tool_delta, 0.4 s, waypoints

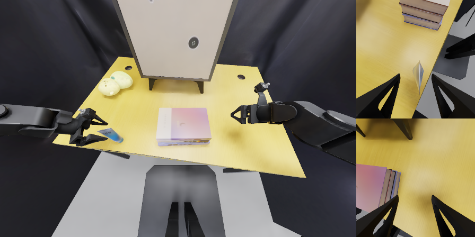R 267 366 229, -27 84 48, 96 21 17, 70. L -310 390 162, 51 84 17, 31 1 -95, 68. Base. Camera 503, 0 87 50, 100 0 0

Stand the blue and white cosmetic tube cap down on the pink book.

R500500500500500500501 L499499515500500500502 B500500500
